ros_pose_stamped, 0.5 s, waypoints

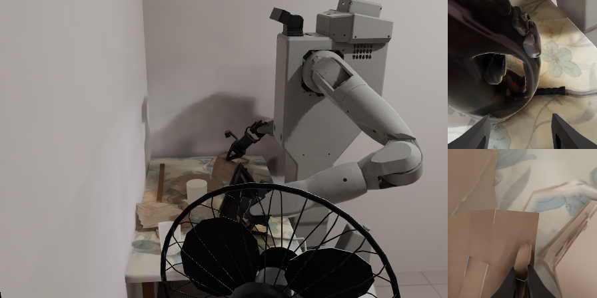R 297 -346 82, 68 -13 -72, -20 -98 -1, 9. L 295 365 160, -13 -88 -46, -90 30 -32, 49. Camera 551 1733 893, -10 -93 -34, -99 11 0
right_pose: {position: {x: 0.2968, y: -0.3458, z: 0.0820}, orientation: {x: 0.923, y: -0.097, z: 0.372, w: 0.033}}
right_gripper: {position: 0.0091}
left_pose: {position: {x: 0.2951, y: 0.3647, z: 0.1604}, orientation: {x: 0.430, y: -0.739, z: 0.406, w: 0.323}}
left_gripper: {position: 0.0492}

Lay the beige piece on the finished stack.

right_pose: {position: {x: 0.2988, y: -0.4882, z: 0.0754}, orientation: {x: 0.878, y: -0.279, z: 0.351, w: 0.165}}
right_gripper: {position: 0.0000}
left_pose: {position: {x: 0.2970, y: 0.3657, z: 0.1620}, orientation: {x: 0.431, y: -0.740, z: 0.405, w: 0.321}}
left_gripper: {position: 0.0496}
